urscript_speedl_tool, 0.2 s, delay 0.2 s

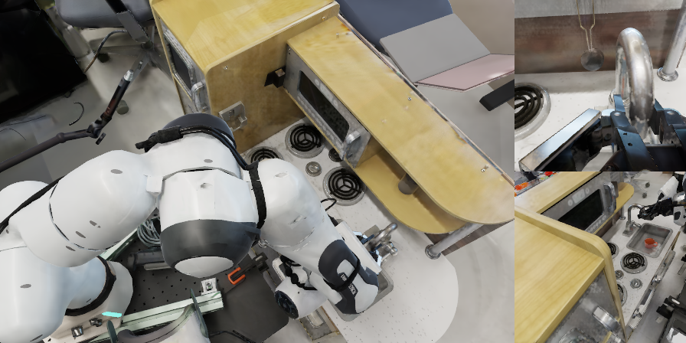R 304 1008 289, 73 45 52, 57 4 -82, 25. Camera 1149, 0 90 44, 100 0 0

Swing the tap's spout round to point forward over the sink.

speedl(in_tool([-0.001, -0.002, -0.001, 0.00, 0.02, 0.00]), a=5)
rq_move(180)
